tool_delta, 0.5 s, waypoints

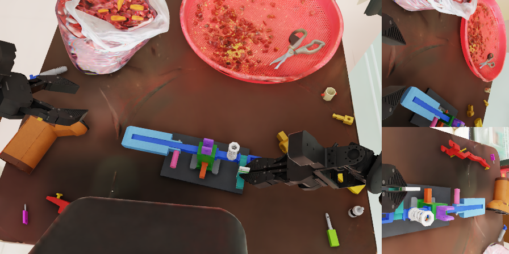R 131 709 235, -68 72 13, 18 0 98, 5. L -262 641 392, 67 67 31, 42 0 -91, 68. Camera 819, 0 89 45, 100 0 0

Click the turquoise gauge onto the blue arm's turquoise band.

R500496500500502500495 L500500500500500500501
